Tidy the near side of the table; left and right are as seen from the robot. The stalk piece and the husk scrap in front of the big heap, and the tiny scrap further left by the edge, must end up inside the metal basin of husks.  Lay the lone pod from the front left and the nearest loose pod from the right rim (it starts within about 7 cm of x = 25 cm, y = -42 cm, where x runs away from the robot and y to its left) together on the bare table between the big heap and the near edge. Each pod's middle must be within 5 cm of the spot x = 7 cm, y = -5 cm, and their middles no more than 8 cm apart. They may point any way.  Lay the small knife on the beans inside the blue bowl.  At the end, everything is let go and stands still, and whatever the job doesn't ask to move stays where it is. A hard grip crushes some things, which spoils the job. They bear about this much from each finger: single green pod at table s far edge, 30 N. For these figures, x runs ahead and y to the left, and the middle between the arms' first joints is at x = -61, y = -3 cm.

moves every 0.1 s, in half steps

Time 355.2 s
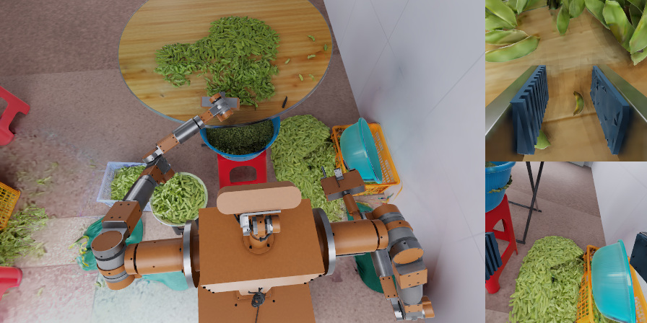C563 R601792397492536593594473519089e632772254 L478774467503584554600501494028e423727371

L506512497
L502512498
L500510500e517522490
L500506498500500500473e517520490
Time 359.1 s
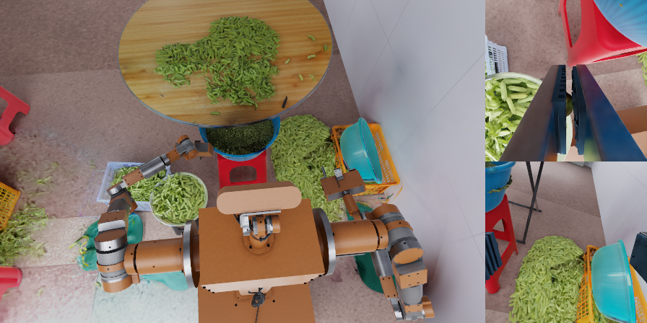C563 R601792397492536593594473519089e632772254 L445828424507596527600494496003e386752348

L403766378483484512498e495592401
L419708378485490511498e496568417
L448626415489496507498e499540448
L480548462e500516478
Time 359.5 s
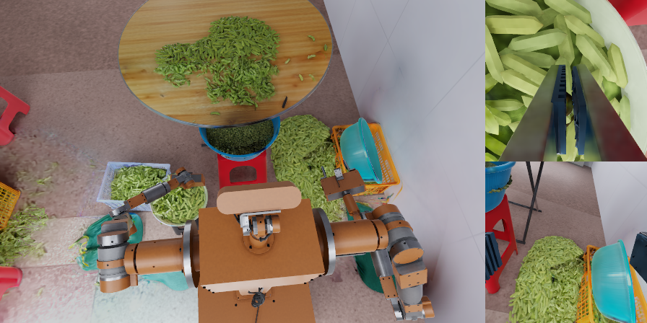C563 R601792397492536593594473519089e632772254 L431865403499598517600500503004e385765333

L497508494
hold
hold
hold
L500498500500500500538
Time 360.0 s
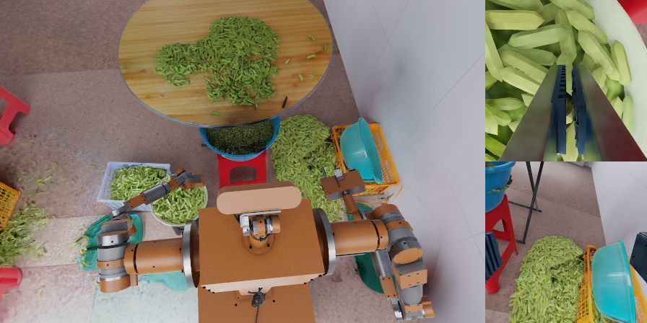C563 R601792397492536593594473519089e632772254 L430866403499598517600500503008e385766332

L500496500500500500538
L500498500500500500528e509514487
L500500500500500500516e509514487
hold
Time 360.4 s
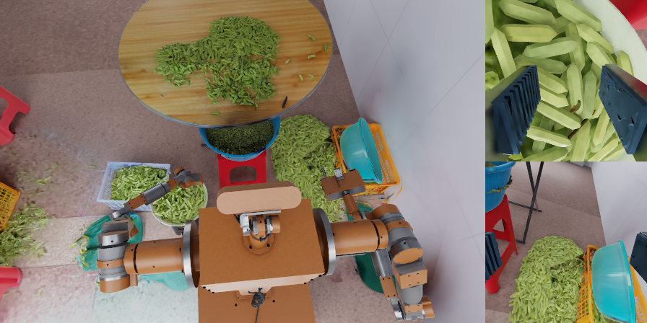C563 R601792397492536593594473519089e632772254 L429864405498598519600501503040e385767331

hold
hold
hold
hold
L503492506500502500500e502498504
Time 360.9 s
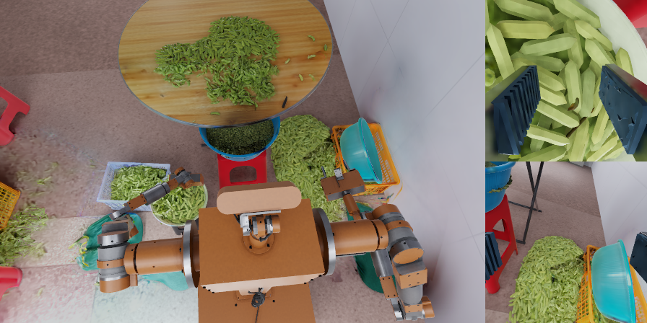C563 R601792397492536593594473519089e632772254 L429865404498598518600501503040e385766332

L508468521498508500500e502488518
L516438540498516500500e505476537
L527410557498526502500e507464553
L534384566496534502500e512452565
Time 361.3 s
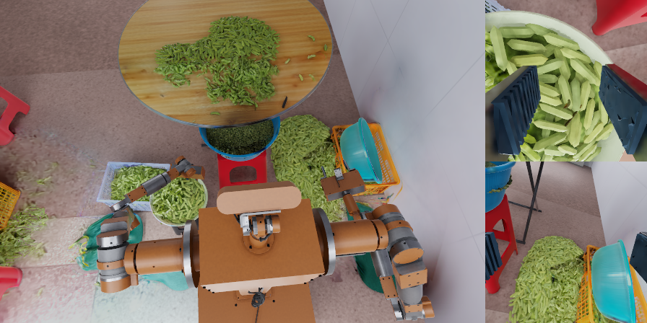C563 R601792397492536593594473519089e632772254 L432854410499599515600502491040e386762338

L542360564496540498500e511442571
L547344559496546498500e511432573
L548334549496550500500e515422574
L553324539496556498500e517416572
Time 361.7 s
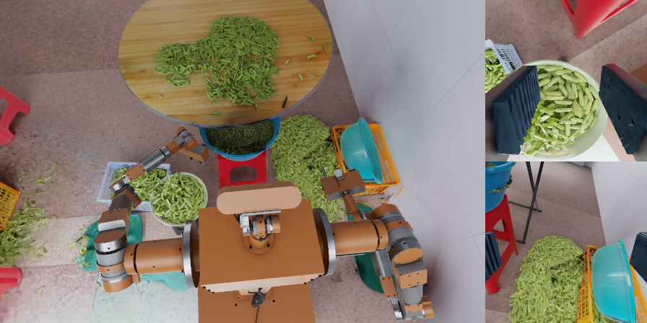C563 R601792397492536593594473519089e632772254 L443817422505599509588500452040e389746354

L546330524498558498500e516416564
L541340512498556500500e515418554
L532354503498552502500e516424546
L526378497500544500500e513434535
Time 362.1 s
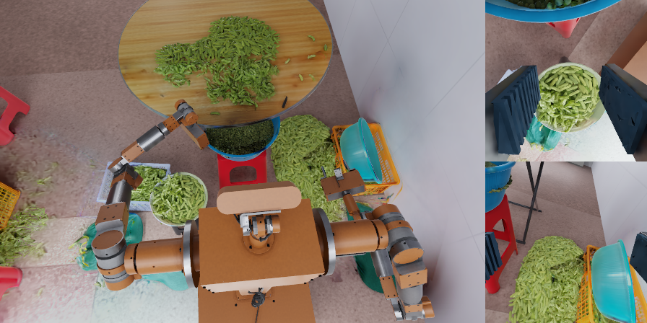C563 R601792397492536593594473519089e632772254 L451785423508600504561498421040e392730365

L519410494500534500500e506450523
L508446497500520500500e505470513
L504480500502506500500e502490504
hold
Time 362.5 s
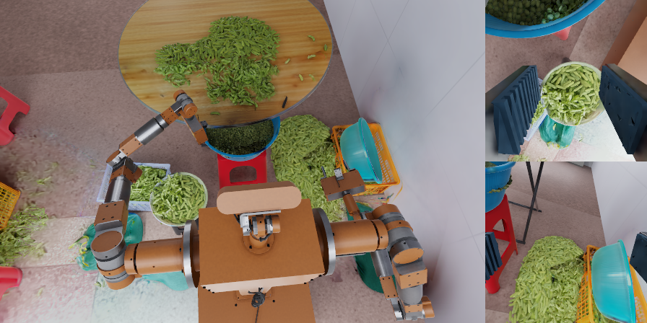C563 R601792397492536593594473519089e632772254 L453775422508600503551499414040e393724368

hold
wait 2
L502498504e502498502
L504496516500504496500e506496505
L509492531501508492500e511492507
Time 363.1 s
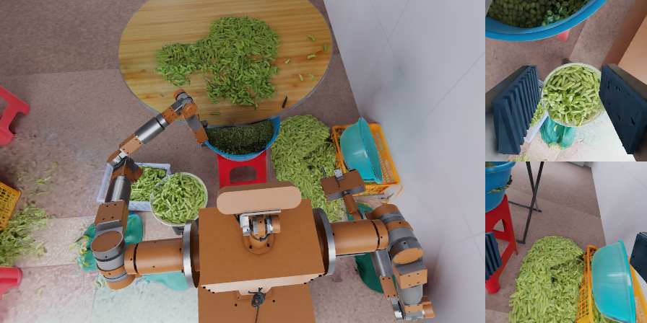C563 R601792397492536593594473519089e632772254 L454775424510599503549498413040e394723369

L512488543501508490500e517488510
L517486554501510486500e523484512
L520484560504514482500e527482513
L522482564504514480500e531480513
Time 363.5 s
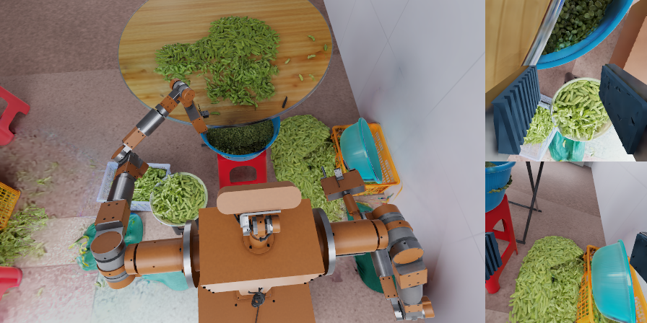C563 R601792397492536593594473519089e632772254 L457772434519598503541495409040e398720371

L522482564506514480500e535478515
L524482563508516479500e535476513
L525486559508518479500e537474514
L523488554508516479500e539474514
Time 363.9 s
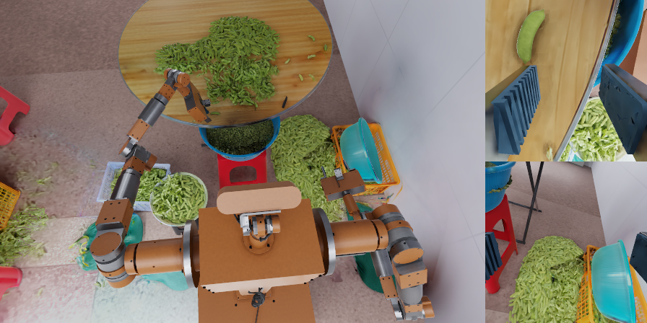C563 R601792397492536593594473519089e632772254 L462769449537593505527494404040e406715374

L524492546508514479500e537474512
L524496539510514481500e533476509
L523498530509512485500e531478507
L520502522507510487500e527480507
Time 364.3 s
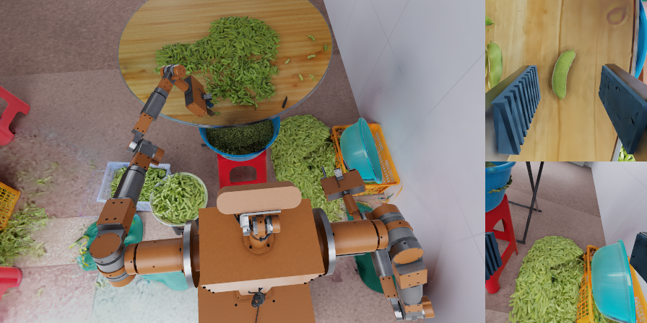C563 R601792397492536593594473519089e632772254 L466769457550587507516498401040e413710376

L519502516507508489500e524482504
L513502509505506492500e518488504
L510502505502504496500e514490503
L504500502e508494501
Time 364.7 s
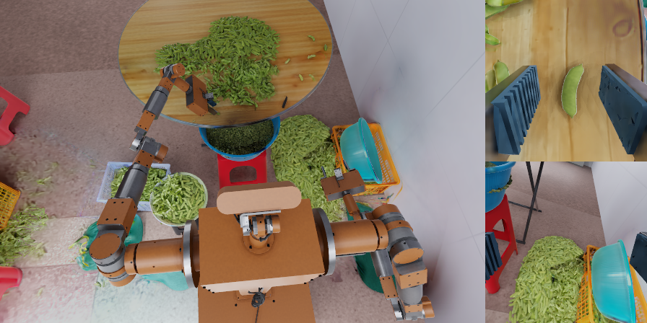C563 R601792397492536593594473519089e632772254 L469769459554584507513500401040e416708376

hold
hold
hold
hold
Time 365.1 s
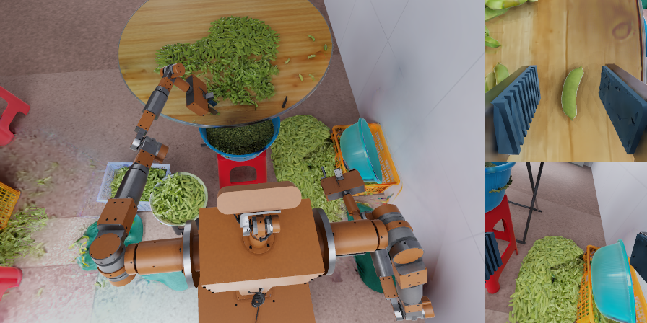C563 R601792397492536593594473519089e632772254 L469769459555583507512500401040e417708376

L504520498500500500493
L506536499500500500493
L506532499
L502522498
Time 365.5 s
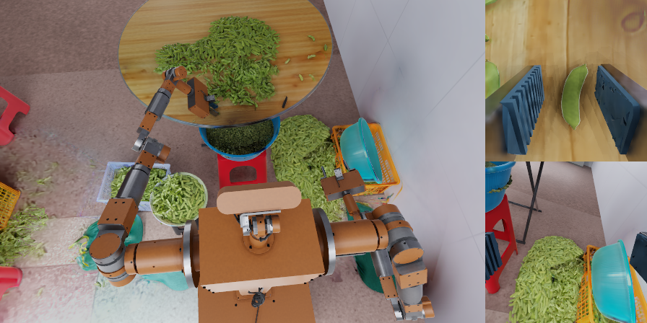C563 R601792397492536593594473519089e632772254 L470774459554584507512501401034e418709376

L502514498
L500508498500500500466
L500502500500500500466
L500500500500500500476
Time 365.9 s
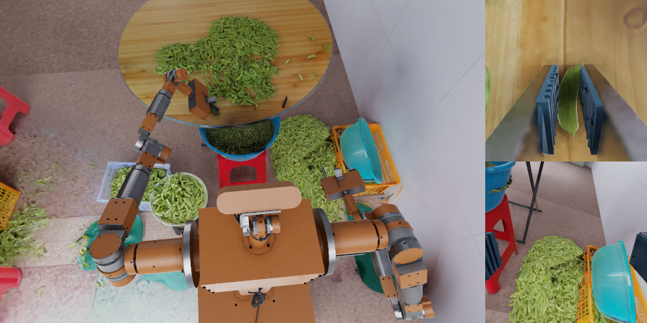C563 R601792397492536593594473519089e632772254 L471775459555583507512501401013e419710376

L500500500500500500488
L500502500500500500488
L500500500500500500488
L500476500
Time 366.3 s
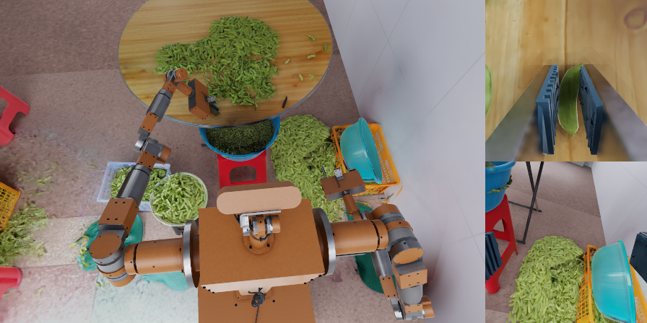C563 R601792397492536593594473519089e632772254 L471775459555583507512501401013e418709376

L500454500
L500470502
L500492502
hold
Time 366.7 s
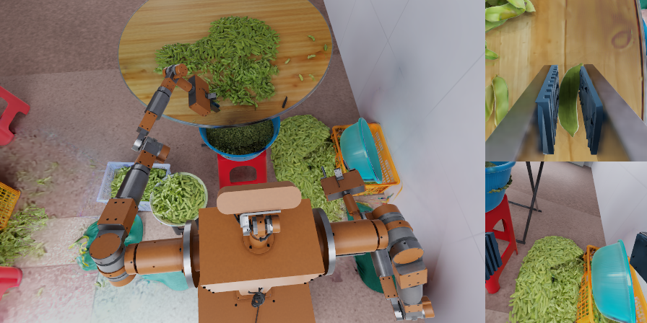C563 R601792397492536593594473519089e632772254 L472769459555583507511501401013e418709376

hold
hold
L526500504502496498490e502506498
L590500507505488494490e508516499
L639504493501486490490e516522498
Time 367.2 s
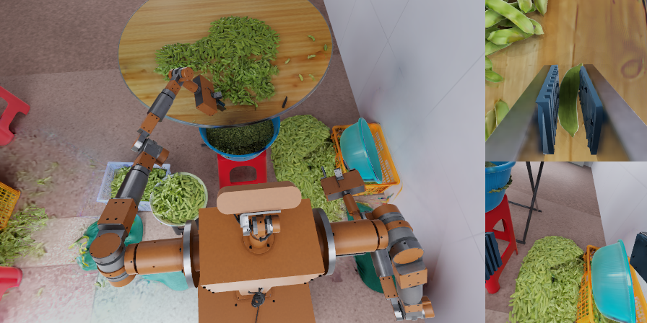C563 R601792397492536593594473519089e632772254 L483769460556582513519503402013e417711376

L623510478499492490490e518518498
L556506483e504510498
L509504493
L496502502
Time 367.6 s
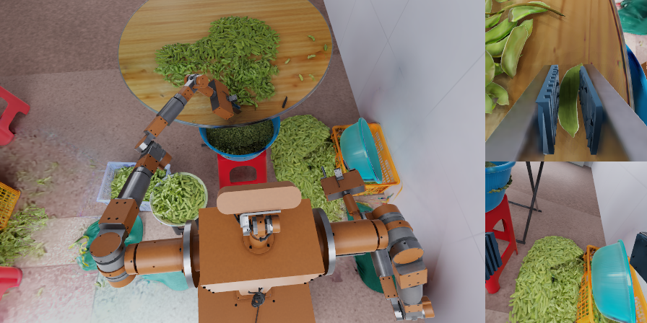C563 R601792397492536593594473519089e632772254 L496769457560579513520501402013e420712376

hold
hold
hold
L500514500
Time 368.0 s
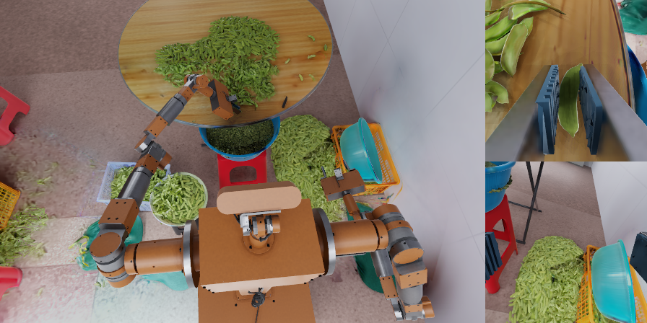C563 R601792397492536593594473519089e632772254 L496770457560579513520501402013e420713376

L500528500
L500526498
L500518498
L500508500500502500514
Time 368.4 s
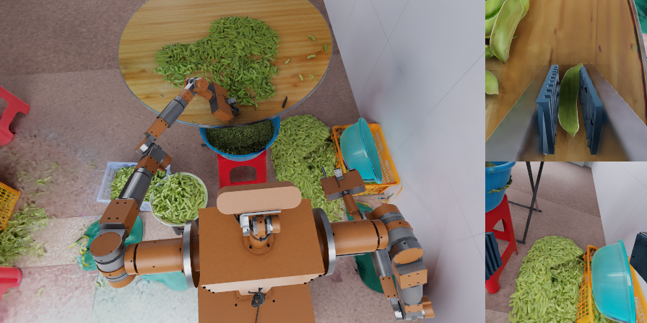C563 R601792397492536593594473519089e632772254 L494774457559579513521501402013e420714375

L500502500500502500514
L502500500500500500510
hold
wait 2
L500488500
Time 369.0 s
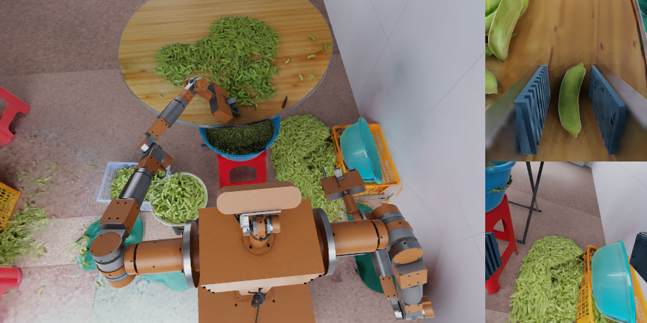C563 R601792397492536593594473519089e632772254 L494775457559579513520501402026e421714375

L500476500
L498474500500500500514
L498472502500500500514e504502498
L500484502500500500506e508506499
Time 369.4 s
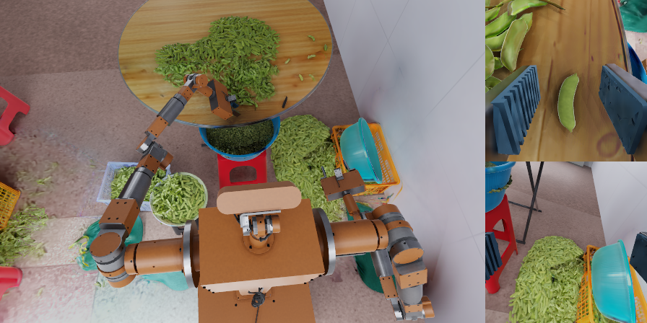C563 R601792397492536593594473519089e632772254 L494769458559580513520501402040e421713376

L506496499
hold
hold
hold
L438504494497496514500e466496501
